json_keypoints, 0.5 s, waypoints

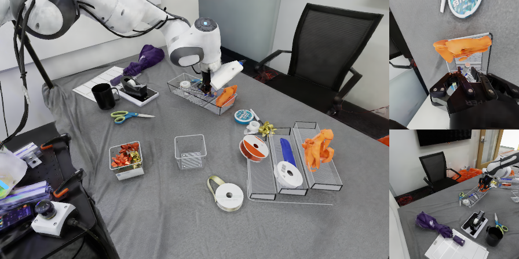R 803 -55 75, 29 24 -93, -96 0 -29, 38. Camera 261 -711 615, 41 62 -67, 81 -59 -5
{"arm": {"points": [768.3, -83.0, 186.1, 830.3, -54.9, 83.1, 775.0, -54.7, 66.1]}}

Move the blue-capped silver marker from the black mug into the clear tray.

{"arm": {"points": [751.2, -96.0, 280.9, 812.0, -67.5, 177.3, 756.3, -67.1, 161.0]}}
